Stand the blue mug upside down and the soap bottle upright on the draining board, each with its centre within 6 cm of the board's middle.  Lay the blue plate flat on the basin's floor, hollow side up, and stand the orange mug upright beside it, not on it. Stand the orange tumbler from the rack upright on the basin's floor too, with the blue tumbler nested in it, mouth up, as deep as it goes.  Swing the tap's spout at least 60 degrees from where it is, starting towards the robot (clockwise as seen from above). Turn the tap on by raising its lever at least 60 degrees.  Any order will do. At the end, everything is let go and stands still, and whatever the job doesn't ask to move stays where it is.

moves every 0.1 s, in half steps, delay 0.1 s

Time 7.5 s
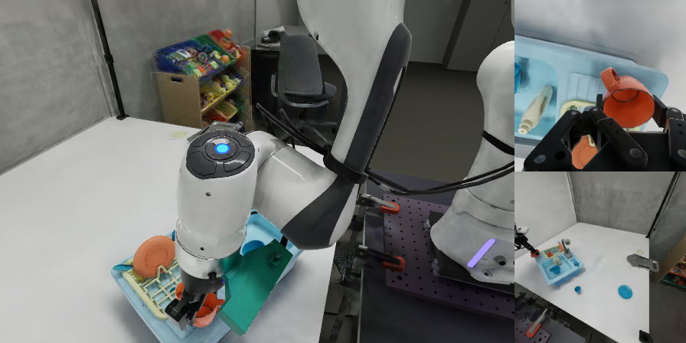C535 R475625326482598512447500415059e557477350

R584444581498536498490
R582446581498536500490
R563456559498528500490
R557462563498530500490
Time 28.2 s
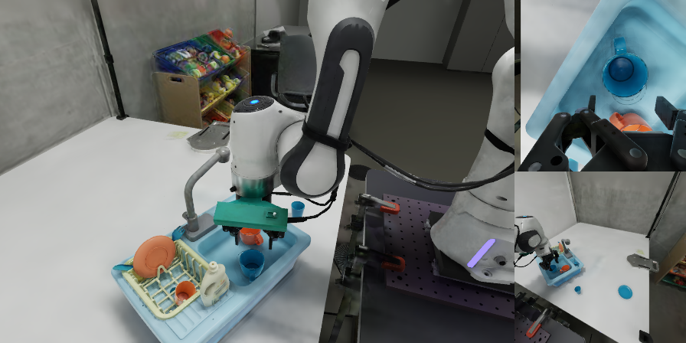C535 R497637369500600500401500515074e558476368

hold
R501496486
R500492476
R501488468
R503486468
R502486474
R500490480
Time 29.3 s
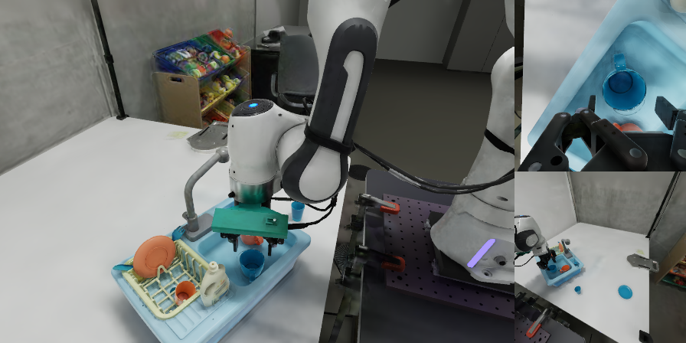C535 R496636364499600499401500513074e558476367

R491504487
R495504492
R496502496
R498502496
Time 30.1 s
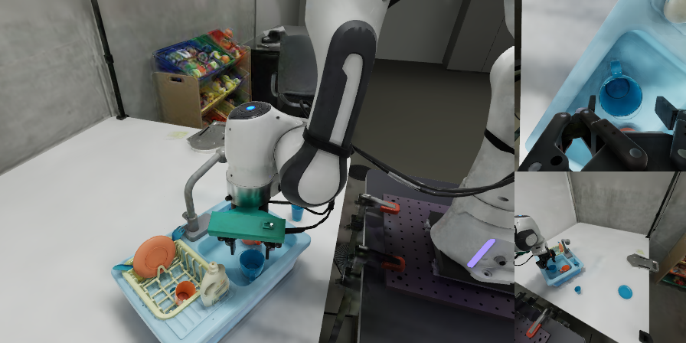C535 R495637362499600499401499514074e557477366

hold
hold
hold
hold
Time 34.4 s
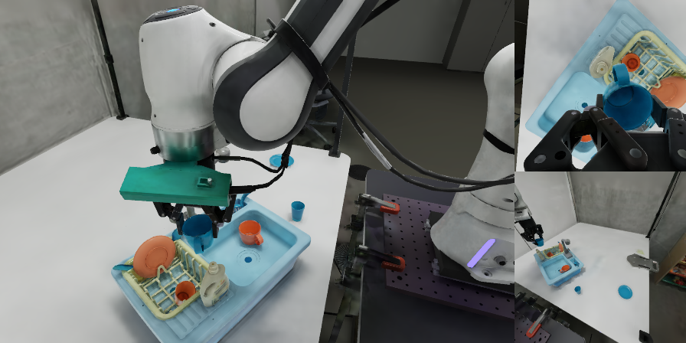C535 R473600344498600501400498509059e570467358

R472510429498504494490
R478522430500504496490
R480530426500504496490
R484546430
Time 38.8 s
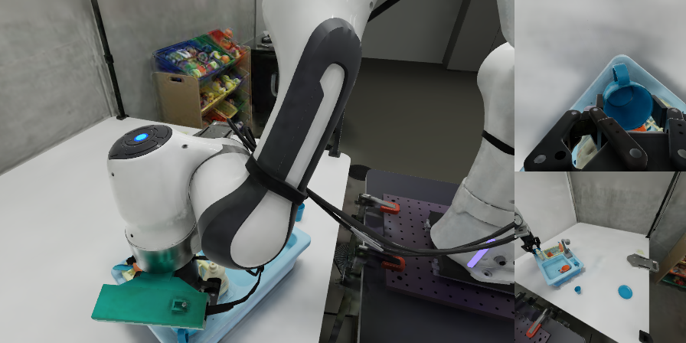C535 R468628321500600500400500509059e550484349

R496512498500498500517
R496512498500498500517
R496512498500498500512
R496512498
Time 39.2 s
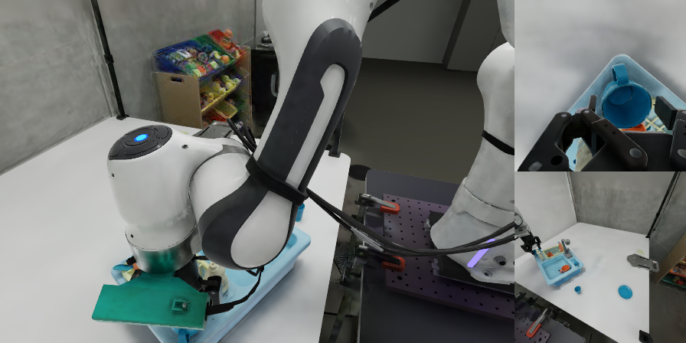C535 R468628321500600500400500509074e550484349

R496512498
R496512498
R494510498
R494508498
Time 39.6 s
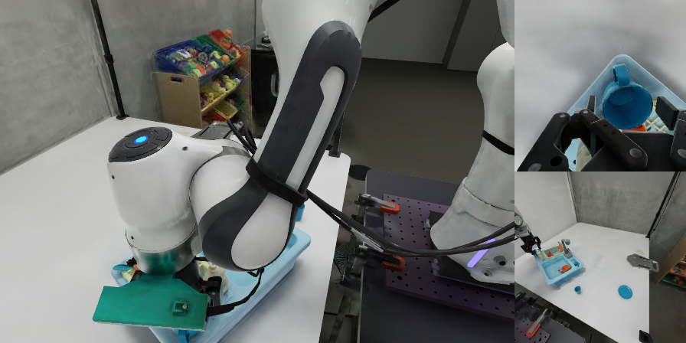C535 R468629321500600501400500508076e550485349

R494504498
R496502500
hold
R514474503502498500500
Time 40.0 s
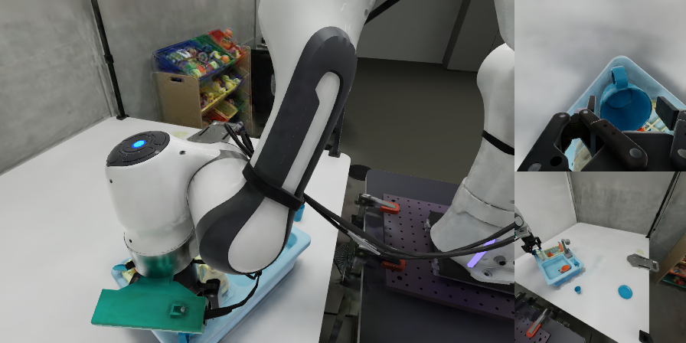C535 R467630321500600500400500508076e549485348

R528452506504498500500
R526442502518494503500
R528440500532488507500
R523452494543488510500
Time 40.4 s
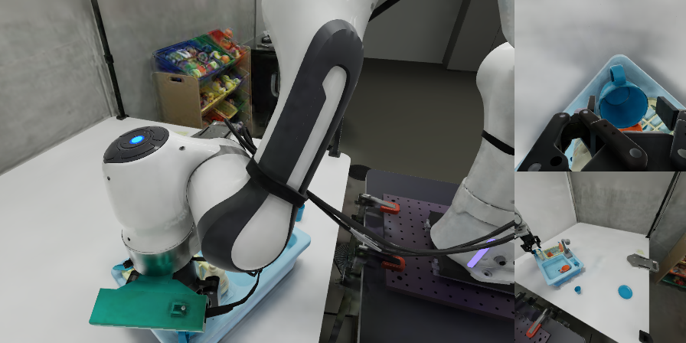C535 R467626321499600504400499505076e551484347

R519466487547488510500
R519480489547488512500
R515488493547488512500
R510492499547488512500
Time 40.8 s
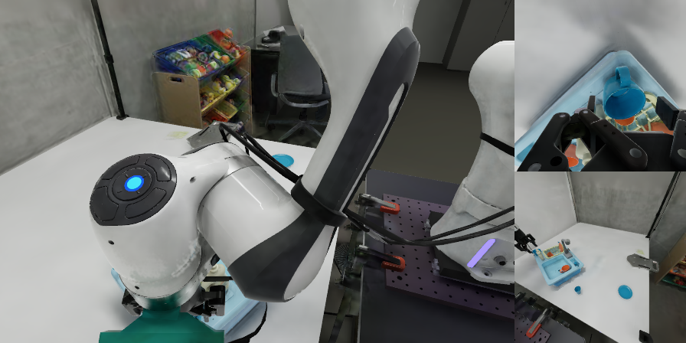C535 R469622318492596527400493495076e555482336

R508498499549488512500
R506502496549488512500
R506506495547488512500
R505508492547486512500
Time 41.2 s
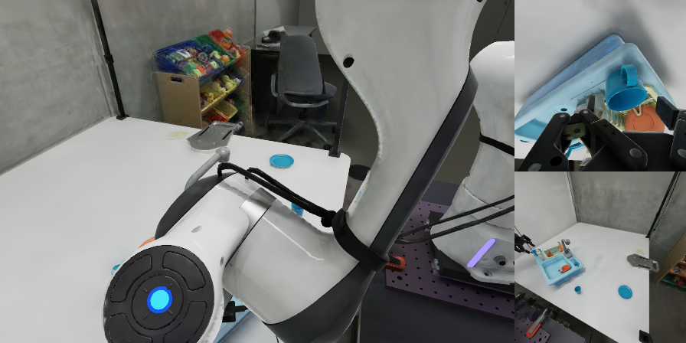C535 R470621318484587547402490485076e558484327

R504508494547486512500
R502508494547486514500
R505508492547486514500
R505508492549486514500
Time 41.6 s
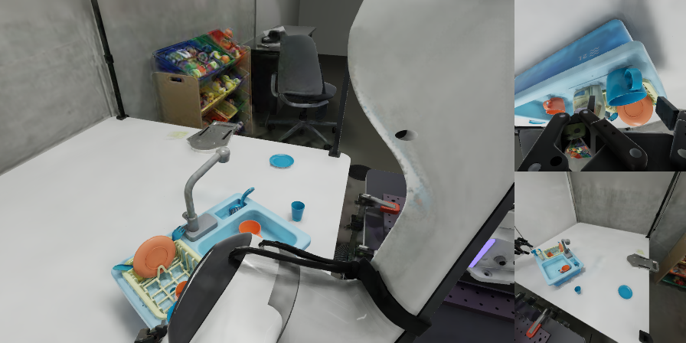C535 R471621316473570566404489473076e561490316

R505508492549486512500e523566418
R503510492549486512500e527572416
R503510490549484512500
R501512490549484514500
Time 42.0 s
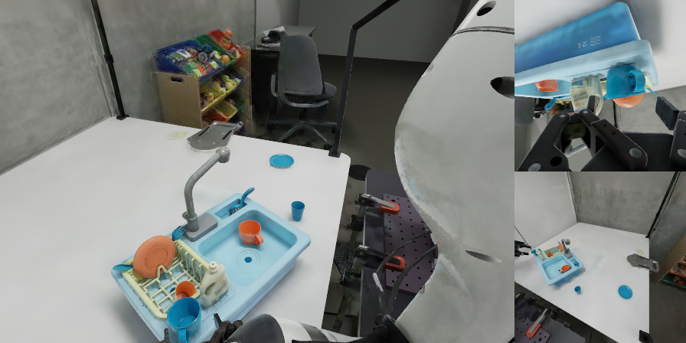C535 R472621315464550579408492463076e564498305

R501514492547484514500
R496522500547484512500
R491528507547484512500e523606440
R491526509533490509500e520586453
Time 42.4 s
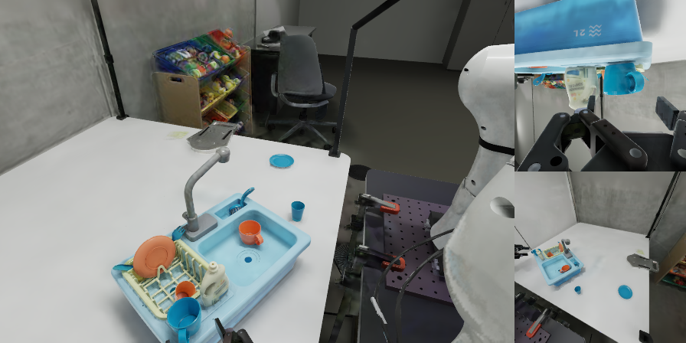C535 R473622313453527584412496453076e568509295

R491526511522494506500
R495524514514498503500
R497522518508500501500
R500522522
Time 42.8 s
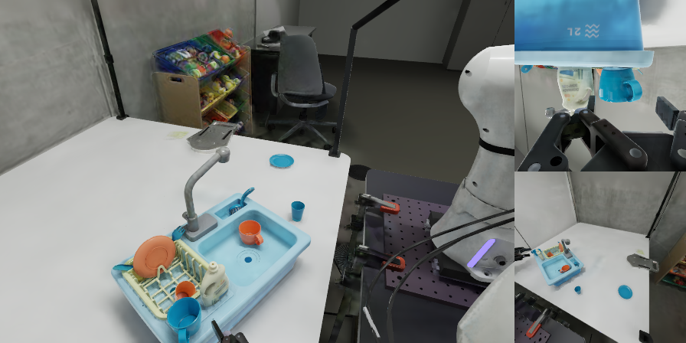C535 R471624313448514584415499448076e571519290

R502524524504502498500
R504524520e507522491
R505520516e507520491
R507520513
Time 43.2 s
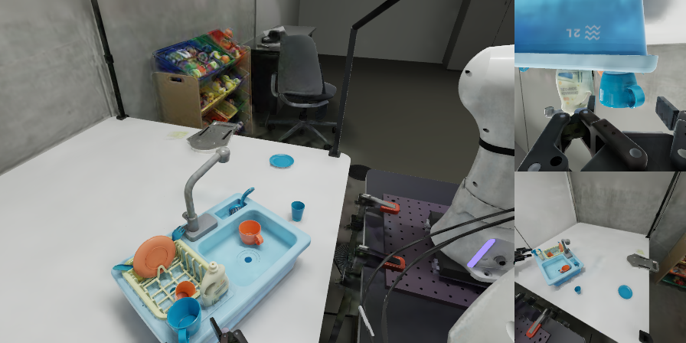C535 R470625315448511585415499447076e571522289

R511522509
R511524509496504494500
R511524511496504494500
R509520511496504494500
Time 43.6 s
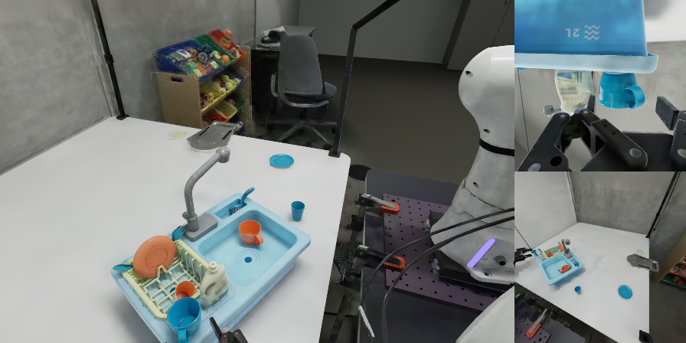C535 R470626315447510584415499447076e572523288

R505514508
R504508506
R502502504
hold
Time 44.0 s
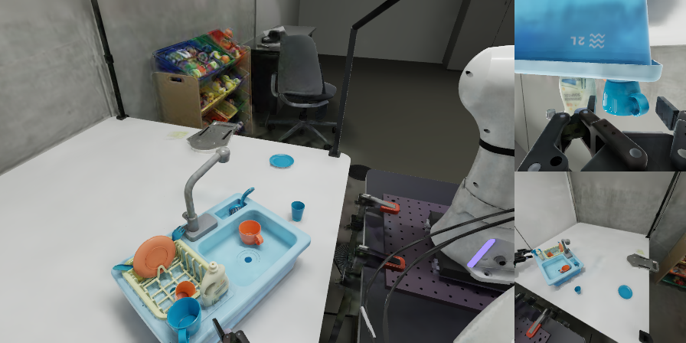C535 R471628316448511585415500448076e572524288

hold
hold
hold
hold
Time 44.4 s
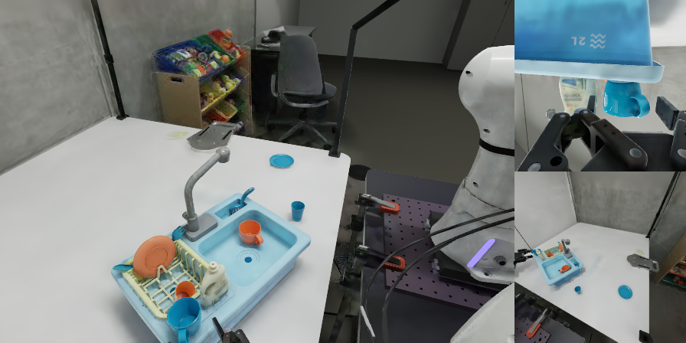C535 R471628317449512585414501448076e572524288

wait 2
R495500510500504500500
R486502519500508500500
R482502527500512500500
R475504530500514500500
R478504526500512502500
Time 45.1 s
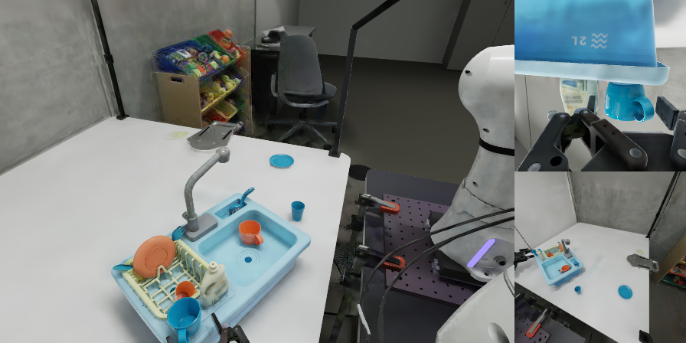C535 R470628320452513587413501451076e570524289

R482504521502510502500e494530500
R489506511504506502500e503532492
R494506502506502502500
R492506495506498502460
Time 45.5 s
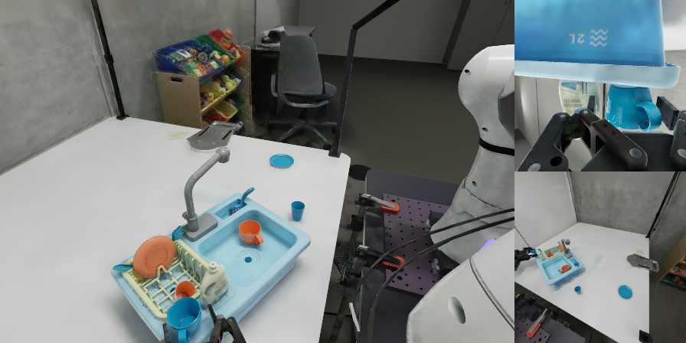C535 R468628324457515589410501456076e567524290

R495504494506498504460
R493502493506498504460
R493500493506498504460
R495500494506496502460
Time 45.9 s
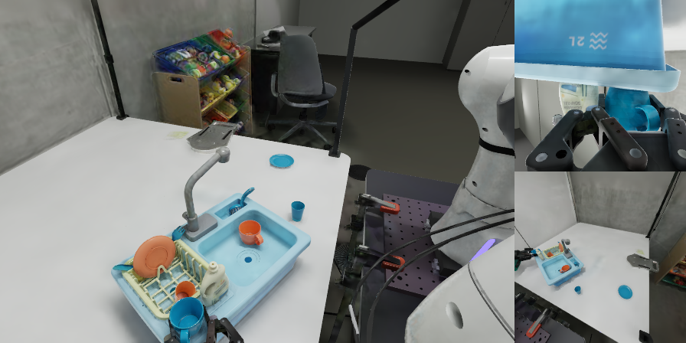C535 R468629324457515589410501457055e567526290

R496500496504498502460
R500500498502498502460
hold
hold
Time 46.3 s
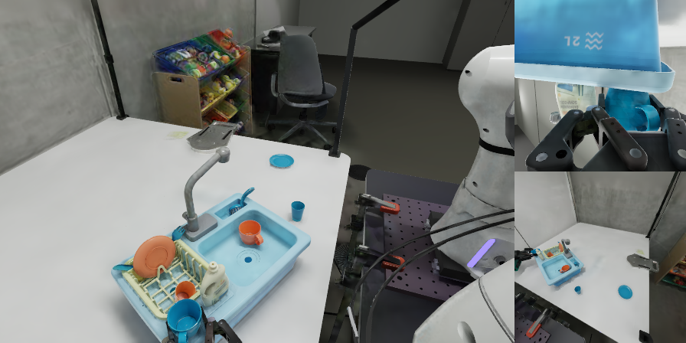C535 R467628323456512589411501455055e569528289

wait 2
R510484501
R518468501
R520448500
R520426500
R516424501e530436496
R512428501e526440498
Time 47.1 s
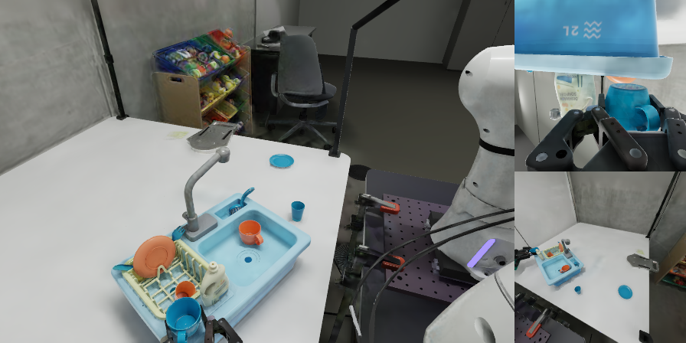C535 R467624322455511589411499455055e570525288

R514448505512498471490
R513470507524496446490
R515482511541490411490
R513486511555488386490
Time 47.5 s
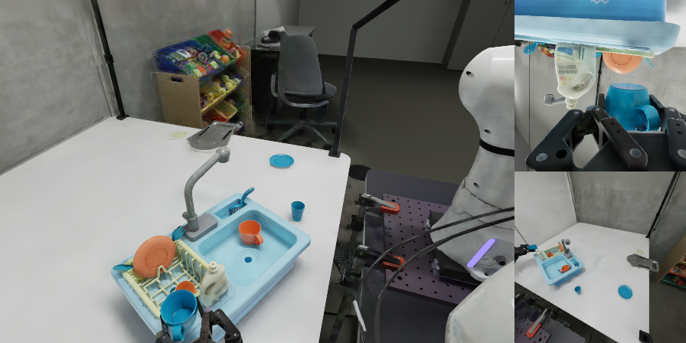C535 R467618321455511589413516454055e572521288

R511488509563484369490
R509486509565484361490
R505484506566484357490
R504482504568482355490
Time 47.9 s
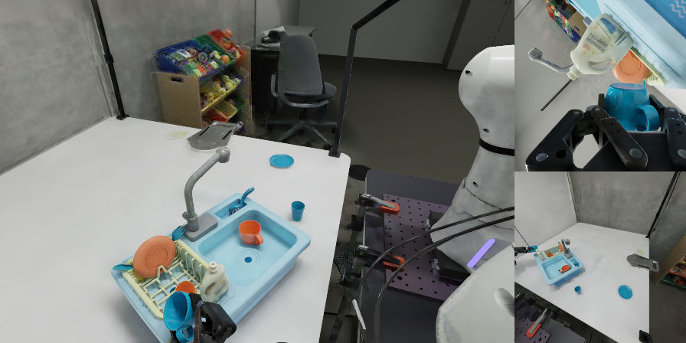C535 R468619322456510589446576464055e570520290

R502482502568482355490
R502482502568482355490
R502484502568482355490
R502484500568480355490
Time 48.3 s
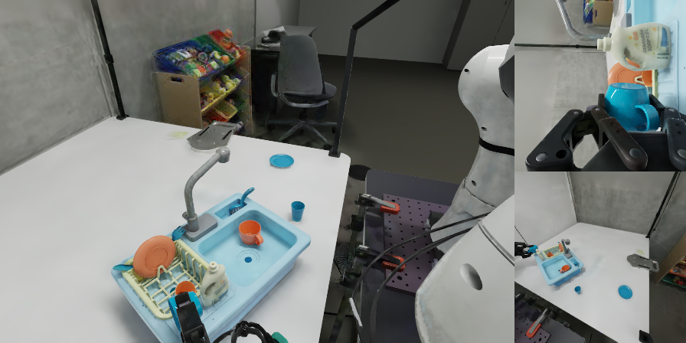C535 R468618322456511589506599491055e567518293

R500484500568480357490
R500482500568480359490
R500482500560482374490
R498482498553484390490
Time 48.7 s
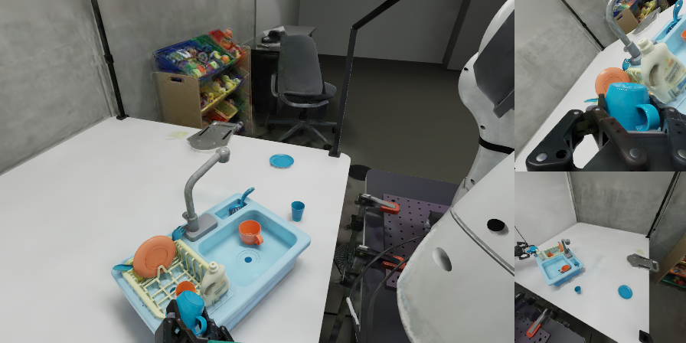C535 R468619322456511589575560529055e563516295

R486498497538490425490
R476510496526494454490
R474512496514496477490
R478522500511496489490
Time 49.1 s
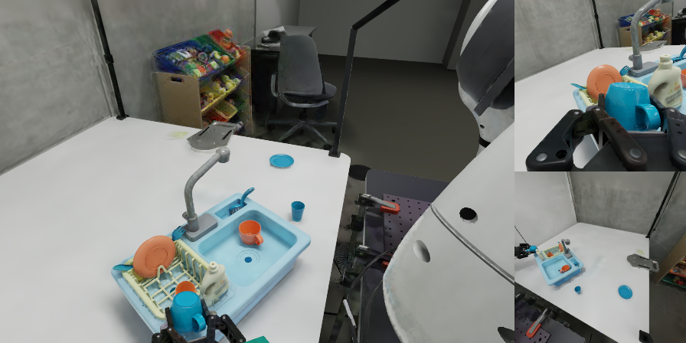C535 R468619322457512589589521540055e561517297

R484526501511496493490
R488526501510498495490
R488522499510498497490
R490518499508498497490
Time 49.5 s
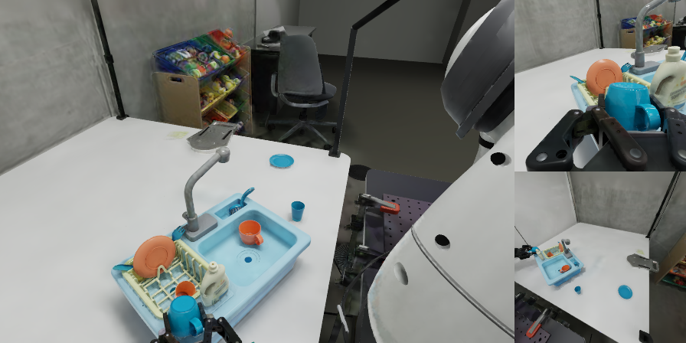C535 R466624323457510590590514542055e560521297

R492516499506498498490
R496514502506498498490
R498512502506498498490
R496506502
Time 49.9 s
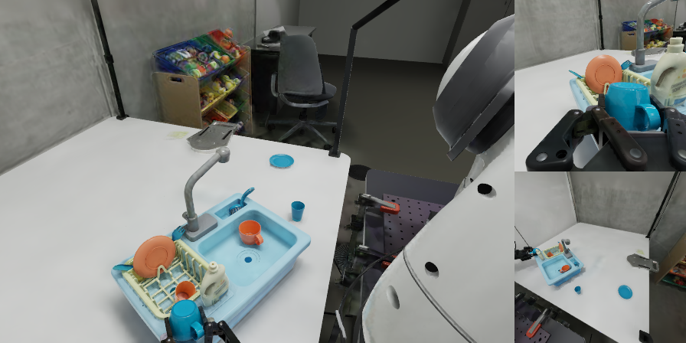C535 R466627323456508590590511543055e559525296

R494502500
R494500498
R494500498
R494500498
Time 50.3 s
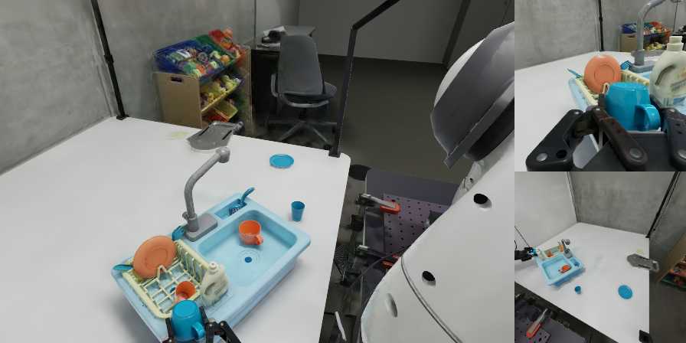C535 R467627323457507590590510543055e559526296

R494500498
R494500500
R496500500
hold
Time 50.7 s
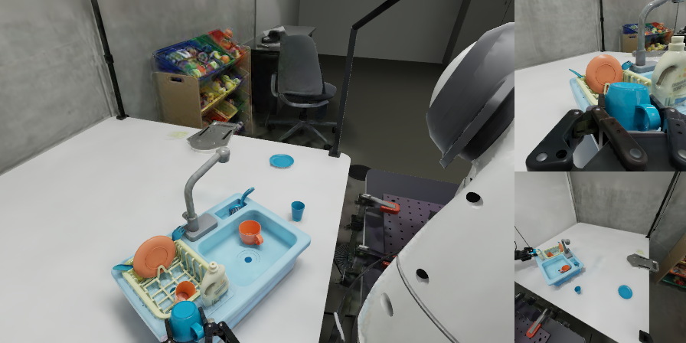C535 R466627323456507590590509543055e558526297

hold
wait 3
R498506500
R494514498
R494514498500500500521
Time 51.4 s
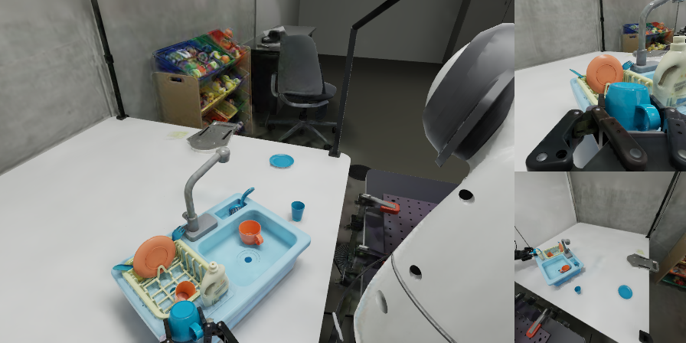C535 R466627323456507590590510543055e558526297

R494514498498500500521
R496514500498500500521
R496510500498500500515
R496506500498500500506
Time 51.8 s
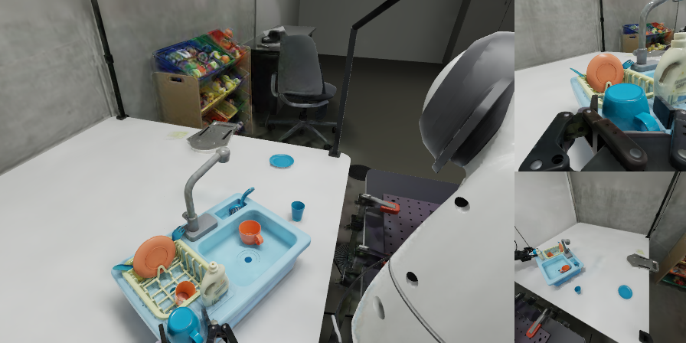C535 R466628323456506590590510543070e558528297

R496504500
R498502500
hold
hold
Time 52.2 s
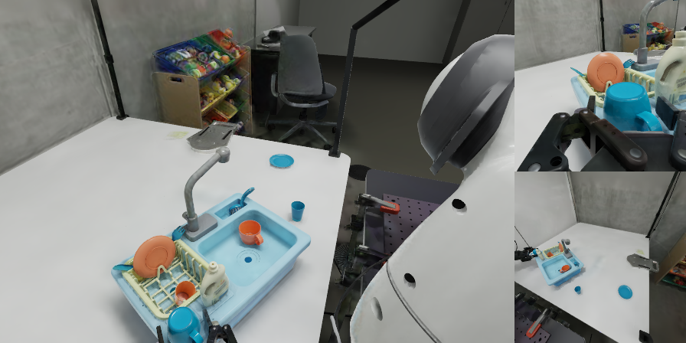C535 R465629323456506590590510543076e558528297

hold
hold
hold
R518474499
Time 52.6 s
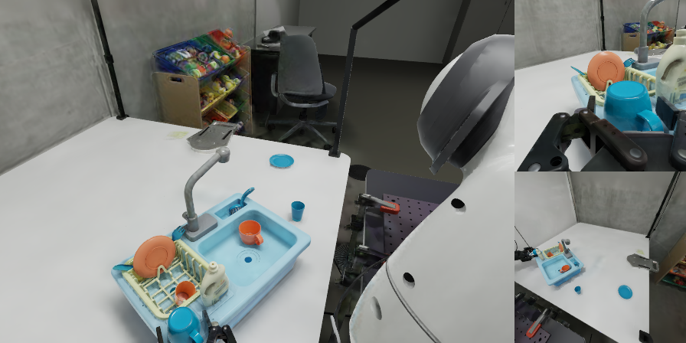C535 R465629322456507589590510543076e558528297

R534446497
R543408493500502502500
R551374490500506506500
R562358505499516514500
R572358524496524522500
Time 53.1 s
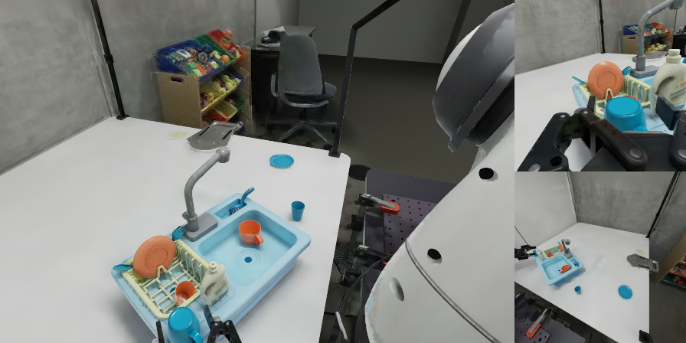C535 R467620321457506590590512542076e559521297

R576384548496532528500
R575408566495536534500
R572434576497538536494
R566450580497538538494
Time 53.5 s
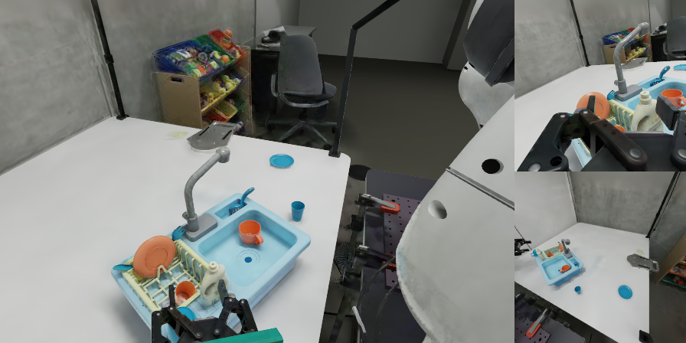C535 R475605326470505595592526527076e562511299

R566462582497538538492
R564466581497540538500
R566468582495540538500
R568466582495542540500
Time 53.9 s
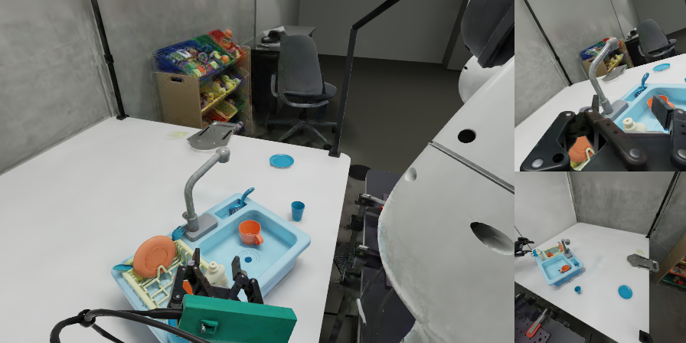C535 R482602338488502599589544510067e561509300

R570466580493542540500
R572466578493542540500
R572466578493542540494
R574464576493542540494
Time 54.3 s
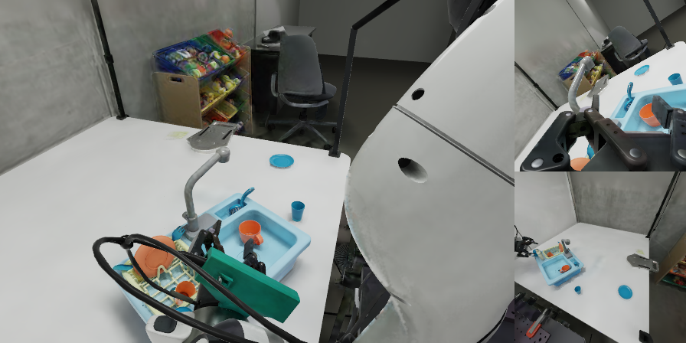C535 R489600350507505600578561491067e559506304

R574466576493542538493
R574468576493540538500
R574470576493540540500
R572474574491540539500
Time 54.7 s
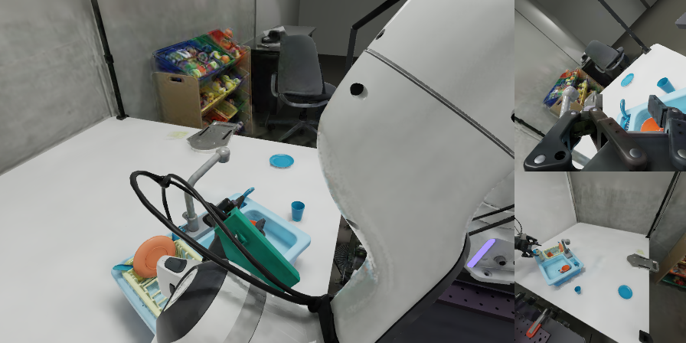C535 R497598361525510596562575476059e557501309

R570476574489540541500
R570476574489540541500
R568476574489540541494
R566476574489540541494
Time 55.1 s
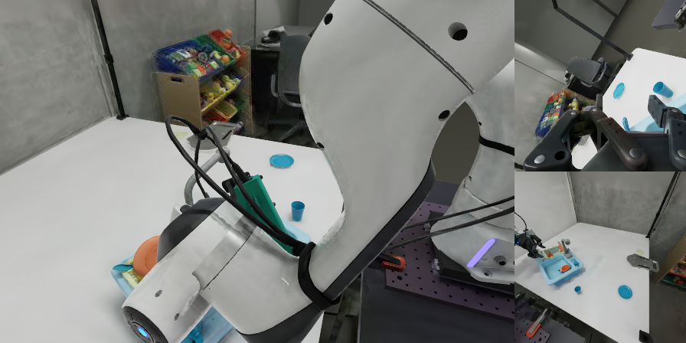C535 R504596373540519590540585464059e557494316

R562478573487540541492
R560480573487540541500
R558480573487540541500
R554480571487540541500
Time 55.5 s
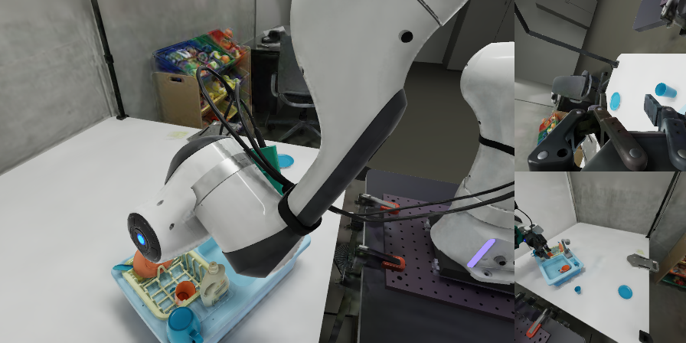C535 R510594384551529581518589457051e557487323

R552482570487540541500
R549482568487540541500
R545482568487540541494
R541482568486542543494e547434588
